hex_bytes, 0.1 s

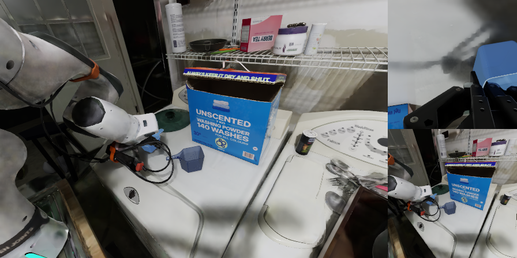R -185 408 503, 16 78 60, -86 -19 48, 3. Camera 436, -4 57 82, 100 7 0

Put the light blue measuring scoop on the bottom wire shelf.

8007FD7FA800800800FE9
